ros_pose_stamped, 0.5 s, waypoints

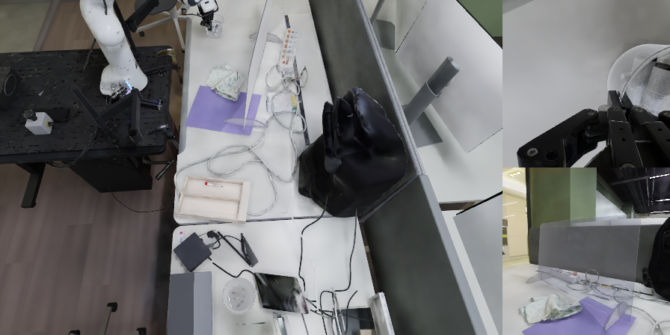R 377 375 69, 5 10 -99, 41 91 11, 5. Camera 507 -1047 1150, 3 45 -89, 100 -7 0
pose: {position: {x: 0.3766, y: 0.3748, z: 0.0693}, orientation: {x: 0.209, y: 0.976, z: 0.053, w: 0.016}}
gripper: {position: 0.0051}

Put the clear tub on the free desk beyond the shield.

pose: {position: {x: 0.3771, y: 0.3746, z: 0.0672}, orientation: {x: 0.209, y: 0.976, z: 0.053, w: 0.017}}
gripper: {position: 0.0000}
